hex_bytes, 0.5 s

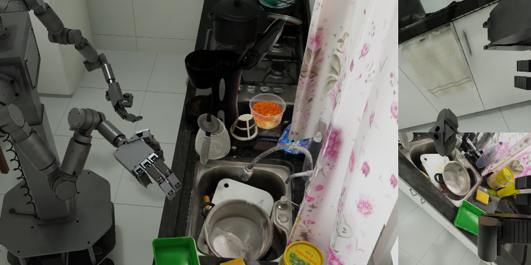R -122 1190 1075, 50 85 16, -18 -8 98, 123, tips -60 -28 152, -102 -168 146, -78 -190 142, -5 -90 64. L -342 1686 2018, 74 47 47, 49 9 -87, 122, tips -62 51 146, -92 188 127, -71 214 122, -11 105 32. Base. Head 0 48. Camera 1516, 0 68 73, 100 0 0

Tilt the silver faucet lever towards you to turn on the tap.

80080080080080080001C80080080080080080080080080080080080080080080080080080009F80080080080080080080080080080080080092680B8A2800800
